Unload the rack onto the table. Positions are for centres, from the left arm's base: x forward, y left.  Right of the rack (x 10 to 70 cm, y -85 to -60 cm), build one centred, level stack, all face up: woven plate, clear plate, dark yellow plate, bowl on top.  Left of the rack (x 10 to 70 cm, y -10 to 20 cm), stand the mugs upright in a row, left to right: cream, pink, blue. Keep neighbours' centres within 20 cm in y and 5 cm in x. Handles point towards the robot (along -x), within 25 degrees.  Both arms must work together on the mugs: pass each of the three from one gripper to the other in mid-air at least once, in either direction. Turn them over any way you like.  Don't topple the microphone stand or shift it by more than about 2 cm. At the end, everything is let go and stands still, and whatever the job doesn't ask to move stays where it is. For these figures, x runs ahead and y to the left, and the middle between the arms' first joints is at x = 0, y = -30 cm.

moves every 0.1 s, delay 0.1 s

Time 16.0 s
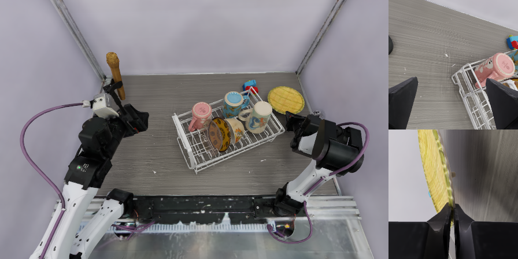C560 R610701385523538590498592461005 L446644346513525596592462498089

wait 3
R499507500498500500496
R499513501496500500496
R499513501496500500496
R499514500497500500496
R499513500
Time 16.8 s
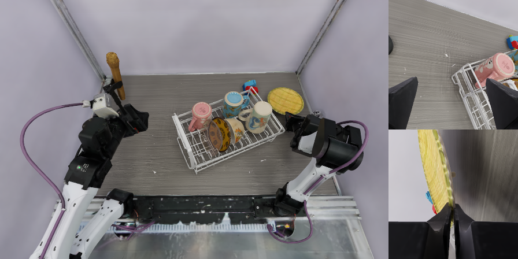C560 R611704386523540589498591460005 L446644346513525596592462498089

R499513500
R499510501
R500506501
R500504502502500497496
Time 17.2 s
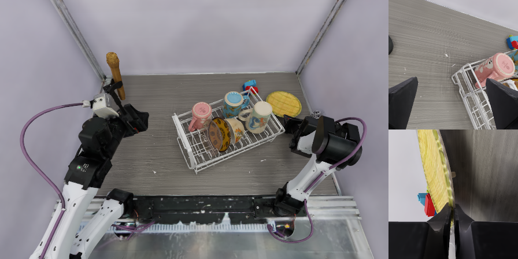C560 R610709385522543587496590456005 L446644346513525596592462498089

R499504502502500497496
R499502501502500497496
R499500501501500497496
hold
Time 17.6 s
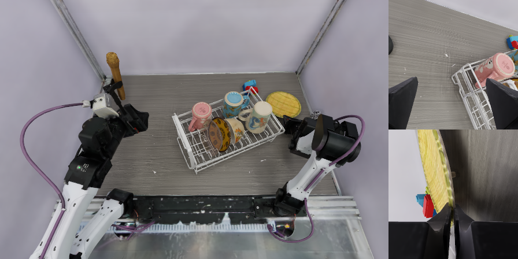C560 R611710386523542588497590457005 L446644346513525596592462498089

hold
R498499500501499498514
R498499500501499498511
R498499500501500498509
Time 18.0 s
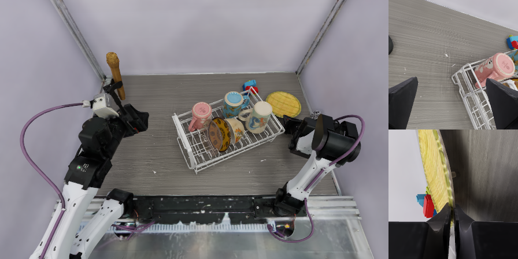C560 R611710386523541588497591459010 L446644346513525596592462498089

R498504498
R498507496
R498508496497500500500
R498508496496500501500
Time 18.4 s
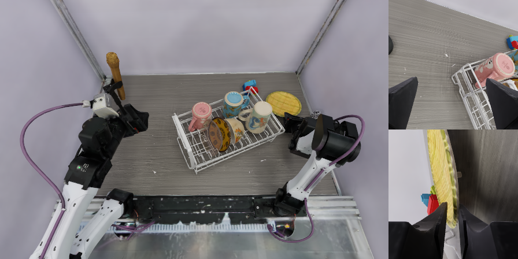C560 R611708387523538589499592461016 L446644346513525596592462498089

R498508496497500501500
R498508496497500501500
R498508496497500501500
R498507496497500501500
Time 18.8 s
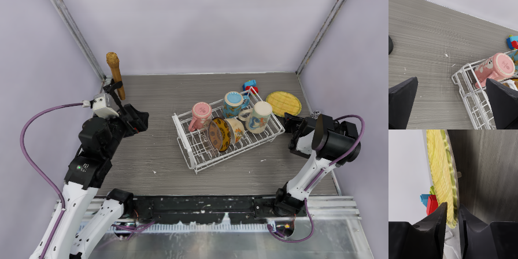C560 R611708386524538589499592461016 L446644346513525596592462498089

R498506496
R498504497
R499502498
hold
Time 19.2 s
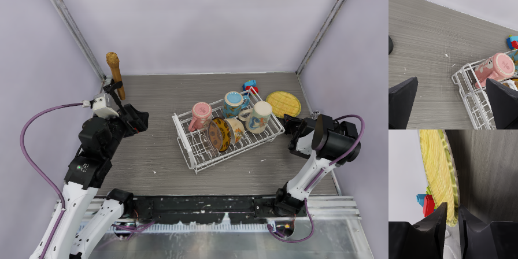C560 R611710386523541588499591458016 L446644346513525596592462498089

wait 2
R499497496
R499495491
R498489480
R499481473
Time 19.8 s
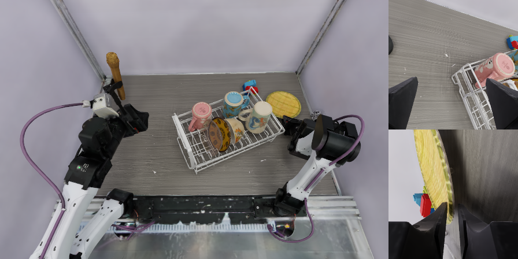C560 R610711383523543587498590456016 L446644346513525596592462498089

R503477478500499490500
R510479484497499483500
R513486491493499477500
R514492491490499474500
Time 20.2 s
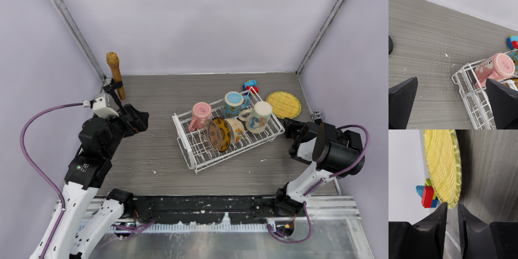C560 R609705378525541588506590457016 L446644346513525596592462498089

R514494491487500473505
R513493492486500472505
R511489493485499472507
R512485495485499472500
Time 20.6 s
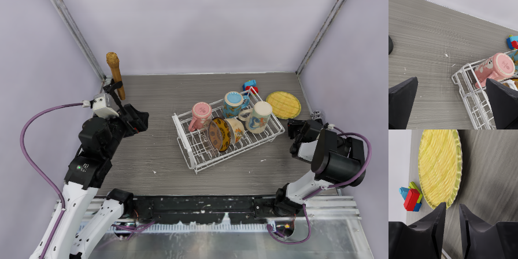C560 R612703374534543584528580448020 L446644346513525596592462498089

R513479497485500472505
R512475498484500472500
R508470496483499473500
R506468494482499474500
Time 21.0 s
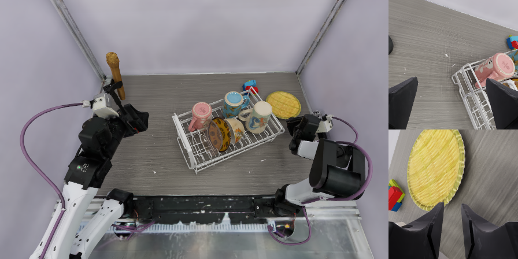C560 R613699373542545579548563439024 L446644346513525596592462498089

R500463490481499475500
R495459488479499476500
R484452482478498477500
R478446478477498479500
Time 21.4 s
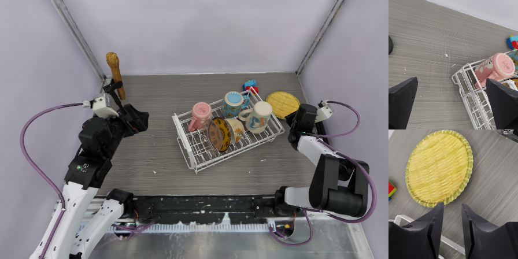C560 R610687373548546575564540435025 L446644346513525596592462498089

R471445471478497482500
R468448467479497485500
R466455461480497488500
R464460459481496490500
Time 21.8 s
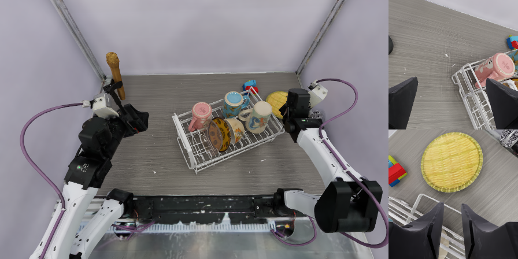C560 R596667370548548573575520437025 L446644346513525596592462498089

R461463457483495493500
R459463457485495495500
R463470460487496496500
R469478465488497496500
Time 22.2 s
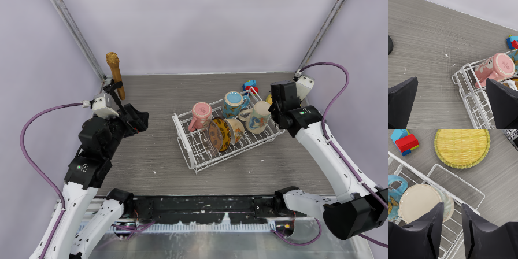C560 R579654361541554573585507447025 L446644346513525596592462498089

R474487470488498496500
R486494477490501496500
R483493479492500496500
R479492480493498495500
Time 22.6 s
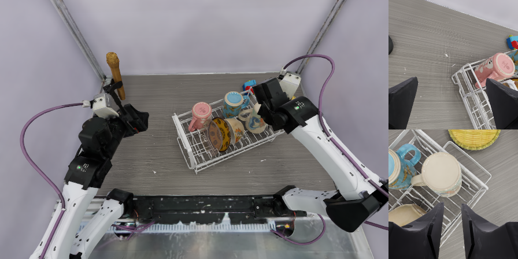C560 R567650355536561571589500455025 L446644346513525596592462498089

R470490480493495495500
R478491485495498496500
R481494485495498495500
R480497485495498494500
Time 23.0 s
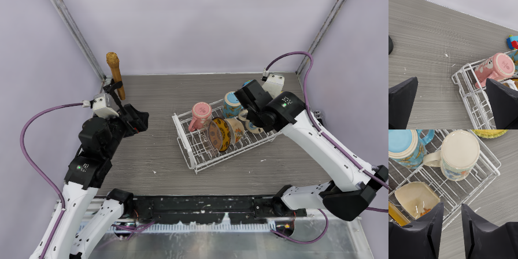C560 R556648350530565569594494465025 L446644346513525596592462498089

R471497484495495492500
R478497488496496494500
R480500488496496492500
R481501487497496491500
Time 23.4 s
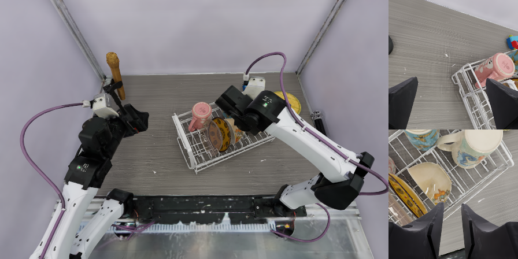C560 R544649346526569568596487476025 L446644346513525596592462498089

R472502485496494491500
R479502488497495492500
R481505489497496491500
R483506488498495490500
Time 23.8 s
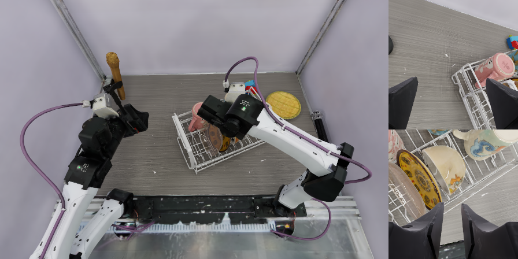C560 R534652342524571566597479487025 L446644346513525596592462498089

R478507487498494490500
R483505489499495491500
R489504493499497492500
R494502495500498493500
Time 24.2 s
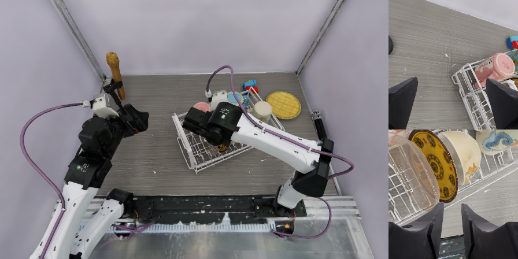C560 R525657337523572565596471498025 L446644346513525596592462498089

R493501495500498493500
R493502494500497493500
R495501496501498493500
R499500497501499494500
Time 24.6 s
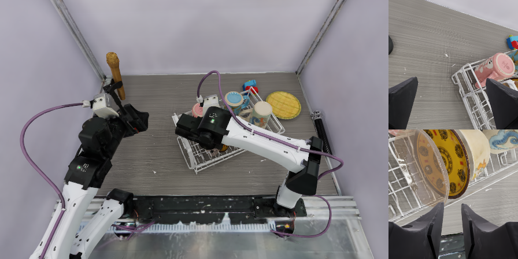C560 R521659335524573565594466503025 L446644346513525596592462498089

R502497499501500495500
R502496500501500495500
R502497500501499494500
R501499499501499493500
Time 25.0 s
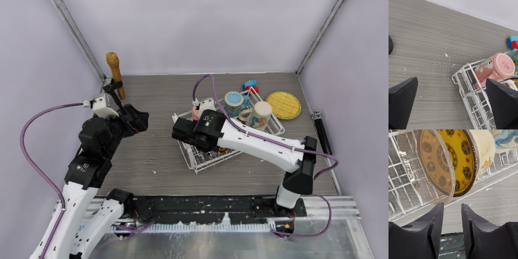C560 R519661334524573564593464506025 L446644346513525596592462498089

R501500498501498493500
R503497500501499494500
R505495501502500495500
R507493502502501496500
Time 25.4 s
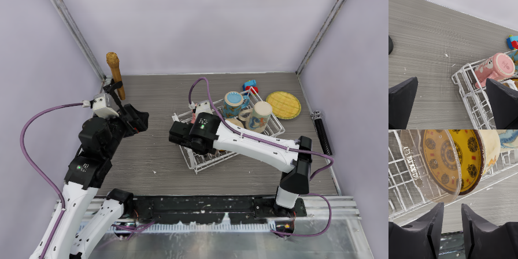C560 R518662333524573564592462508025 L446644346513525596592462498089

R507493502502501496500
R507493502502501496500
R507493502502501496500
R506494503502501497500
R505496503502501497500
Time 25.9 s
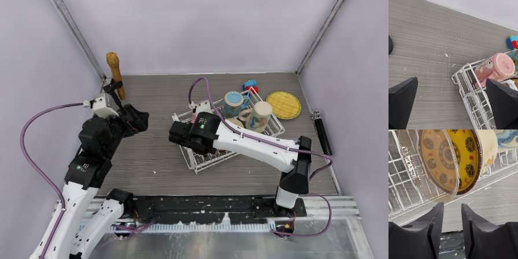C560 R518661333525572564592461508025 L446644346513525596592462498089

R503498502
R501499502
hold
hold
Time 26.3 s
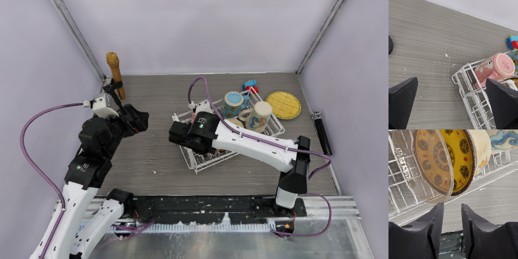C560 R520661334528571565590457508025 L446644346513525596592462498089

hold
hold
R501504504499501504500
R503508508498501506500
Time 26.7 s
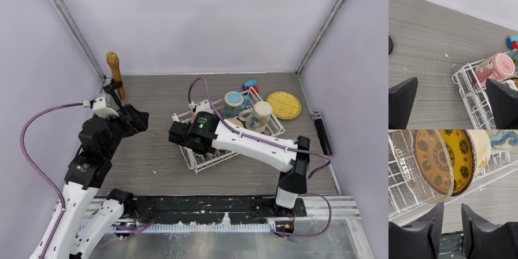C560 R519661334528571565590458507025 L446644346513525596592462498089

R505514513498501506500
R508517514497500506500
R505513510497499506500
R502511508497498506500
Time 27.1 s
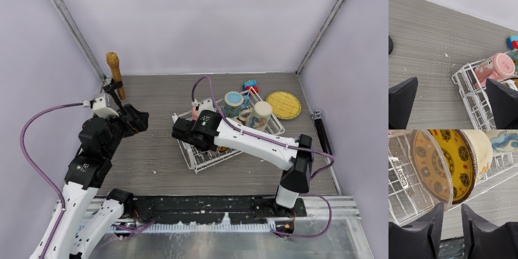C560 R521664338528571565591459504025 L446644346513525596592462498089

R500510506497497505500
R501511505497498504500
R502510505497498503500
R501507503497498504500
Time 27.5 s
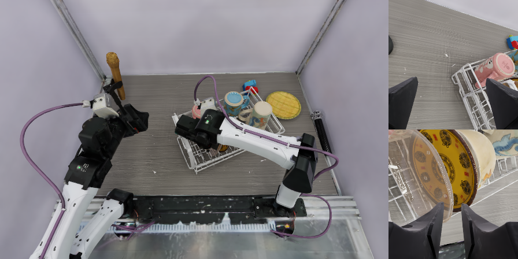C560 R522667340527571565592461504025 L446644346513525596592462498089

R502507502497498504500
R503508502497498503500
R503508503497498503500
R502506502497498503500
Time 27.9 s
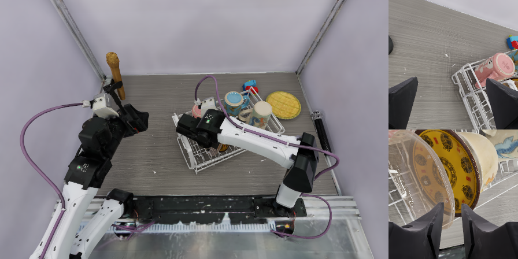C560 R523669342527571565592461505025 L446644346513525596592462498089

R502504500497498503500
R501503498497498503500
R502503497497498503500
R502503497497498503500
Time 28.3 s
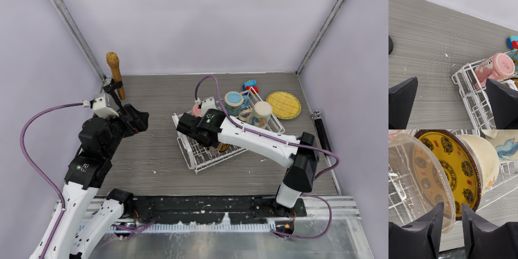C560 R523670343527571565592461505025 L446644346513525596592462498089

R502503497496498503500
R501501498497498503500
R500500499498499502500
hold
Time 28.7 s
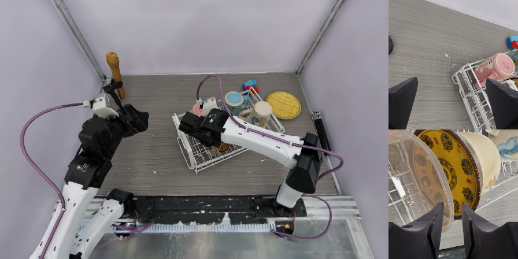C560 R523670342525573564593463506025 L446644346513525596592462498089

R499502499
hold
hold
hold
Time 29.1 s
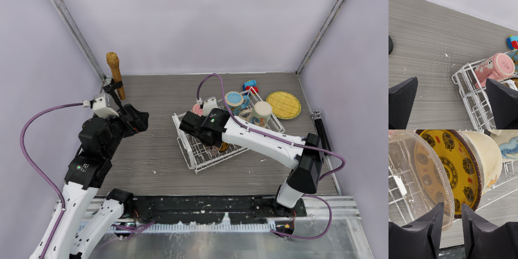C560 R523670342523574563593464507025 L446644346513525596592462498089

R500501500500500499475
R500501500500500499475
R500501500500500499484
hold
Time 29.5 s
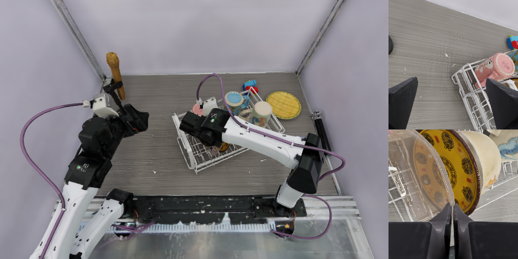C560 R523670342524574563593463508003 L446644346513525596592462498089

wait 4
R501497501
R503493502
R507483504
R511474505
R514462508
R518455508
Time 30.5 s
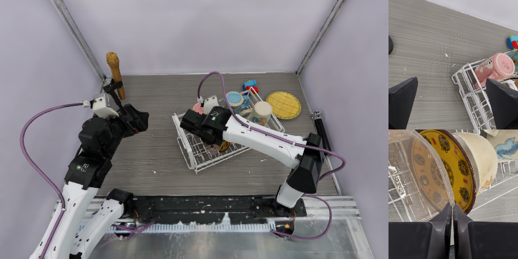C560 R524668343524574563593464507003 L446644346513525596592462498089

R520448502501496506498
R521444495502494511498
R524441494504495518498
R523438496507497523498
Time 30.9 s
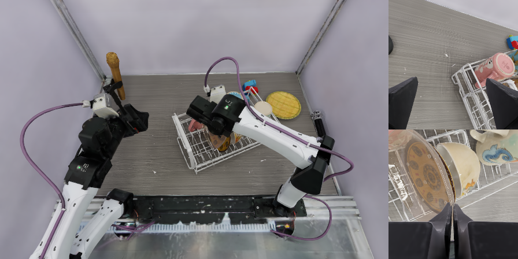C560 R528657344519575563595470507003 L446644346513525596592462498089

R523445505510501524498
R519455512511504524498
R515465521512508523498
R513472526512510523498
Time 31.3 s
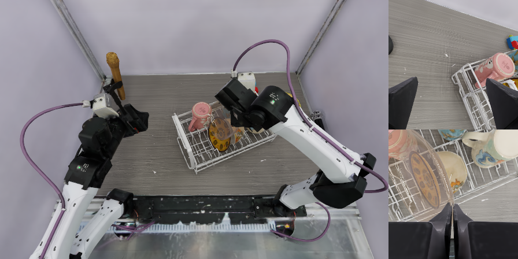C560 R537642345506573568600491500003 L446644346513525596592462498089

R514479531512513521498
R514483534512515521498
R515485537513517521498
R517487540514519521498
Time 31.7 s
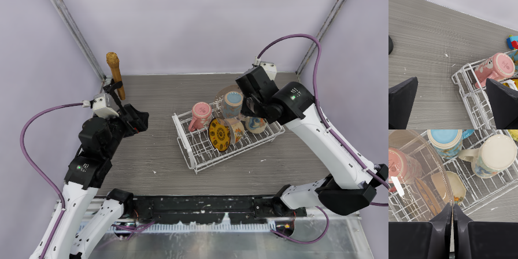C560 R544639353506569572598508484003 L446644346513525596592462498089

R519489541514520521498
R521490542515520520498
R513488532513514516498
R515489531513514515498
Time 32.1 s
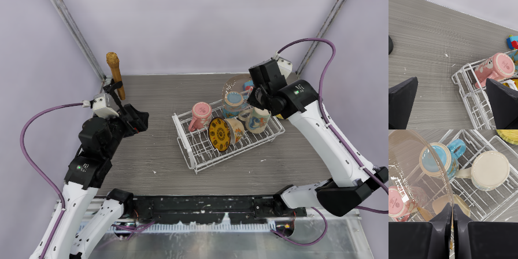C560 R553642363513565575591522464003 L446644346513525596592462498089

R517490532513514515498
R517492530512513514498
R522497531512514513498
R521499533512514513498
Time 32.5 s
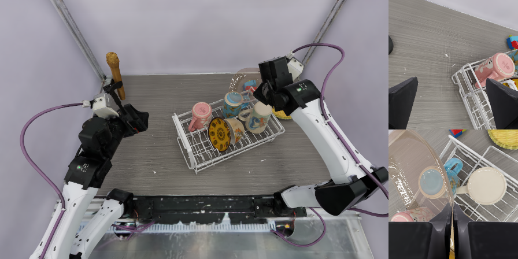C560 R560643370519562576581533452003 L446644346513525596592462498089

R521500532511514512498
R525502533511515512498
R525504533511515512498
R527508532510514512498
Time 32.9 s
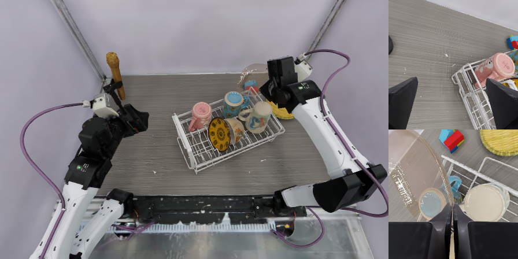C560 R568647376526561575570542442003 L446644346513525596592462498089

R530510531510514512498
R530511530510514511498
R531512529510514511498
R521505524510510509498
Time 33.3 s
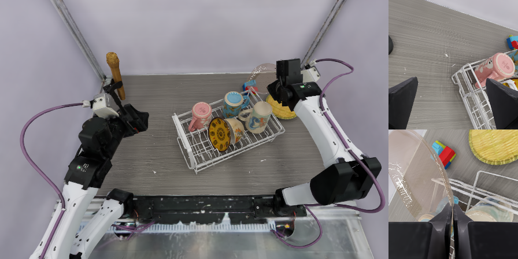C560 R579655382533562571555549432003 L446644346513525596592462498089

R522506522510509509498
R524508521510509509498
R530513522509511509498
R524509520508508507498
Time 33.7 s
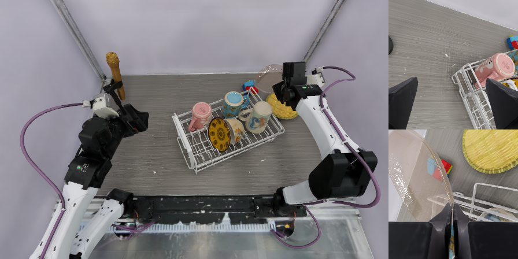C560 R587661386537563569542554428003 L446644346513525596592462498089

R523511518508508507498
R523512516508507508498
R529516516508509509498
R524512515507507507498
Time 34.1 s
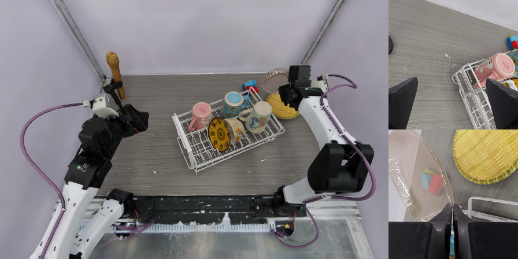C560 R595669388540565565531557424003 L446644346513525596592462498089

R522515513507506508498
R520516512508505509498
R525521511508507510498
R521515511507505507498
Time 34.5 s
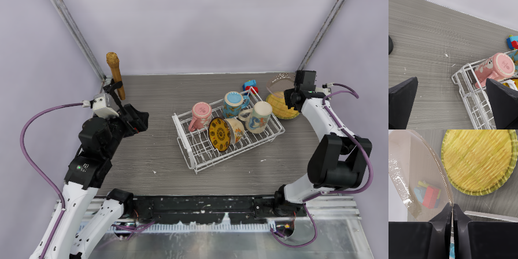C560 R603677388540568561519559422003 L446644346513525596592462498089

R517518510506503508498
R514518510507502509498
R516521508507502510498
R515519507506502508498
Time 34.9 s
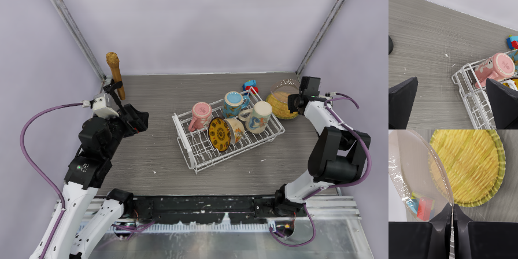C560 R609687388538572558509560420003 L446644346513525596592462498089

R508515507506500508498
R503509509507498506498
R501506510507497506498
R502506508506497505498
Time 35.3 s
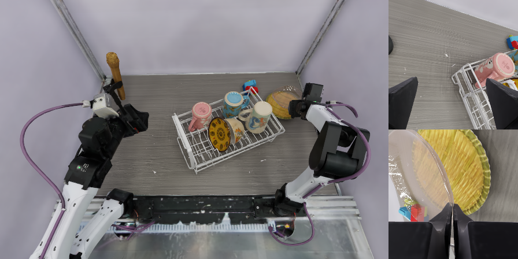C560 R611695386533576556502559419003 L446644346513525596592462498089

R502505508506497504498
R502503507506497503498
R502499508506497502498
R501498509506497501498
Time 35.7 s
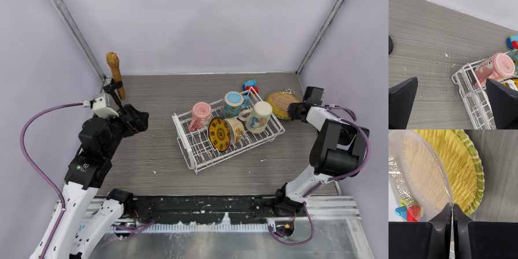C560 R612699386528577557500559419003 L446644346513525596592462498089

R501499509506497501498
R501501508505497501498
R501501507505498501498
R502498507505498500498
